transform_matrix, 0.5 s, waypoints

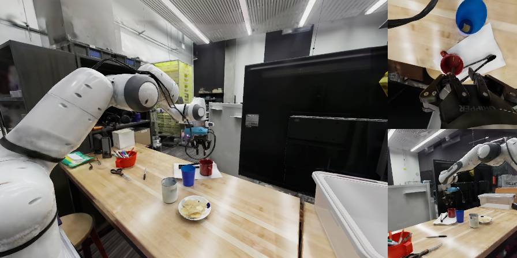R 728 -26 133, -2 -8 -100, -12 99 -8, 45. Camera -20 -447 481, 82 52 -22, 54 -84 0
matrix: -0.992 -0.124 -0.019 0.728 -0.122 0.989 -0.083 -0.026 0.029 -0.080 -0.996 0.133; gripper: 0.045

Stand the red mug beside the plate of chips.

matrix: -1.000 0.005 -0.002 0.735 0.005 1.000 -0.001 -0.024 0.002 -0.001 -1.000 0.124; gripper: 0.046
